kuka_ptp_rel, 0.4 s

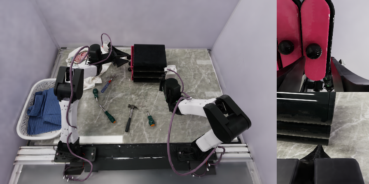R joints 30 91 33 42 25 5, 389 -155 122, 96 8 -25, 9 -100 2, 0. L joints -10 134 89 35 54 -82, 524 58 161, 44 -89 -10, 4 -9 100, 51. Camera -123 9 860, 50 -2 -86, -2 -100 2

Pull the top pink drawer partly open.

R: PTP_REL {A1 -0.60, A2 1.31, A3 1.72, A4 -0.42, A5 -0.46, A6 0.31}
R: GRIP(0.3)
L: PTP_REL {A1 -2.29, A2 1.82, A3 3.57, A4 -1.69, A5 -1.90, A6 -0.30}
L: GRIP(51.8)
